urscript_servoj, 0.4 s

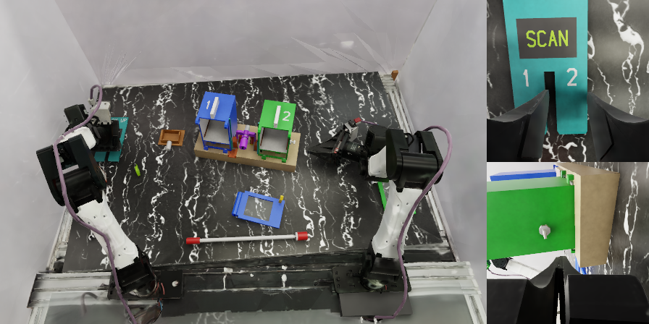R joints -8 121 44 52 -66 68, 389 -191 75, 49 85 -17, -8 -15 -99, 0. L joints 24 121 79 -12 16 21, 464 478 27, 64 -2 -77, -4 -100 0, 41. Camera -184 18 967, 51 1 -86, -2 -100 -3
servoj([-0.1462, 2.1079, 0.7747, 0.9100, -1.1543, 1.1814]) # right
rq_move(255) # right
servoj([0.4227, 2.1062, 1.3791, -0.2105, 0.2804, 0.3678]) # left
rq_move(138) # left

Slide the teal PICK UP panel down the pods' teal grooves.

servoj([0.4125, 2.1254, 1.3855, -0.1934, 0.2832, 0.3527]) # left
rq_move(136) # left
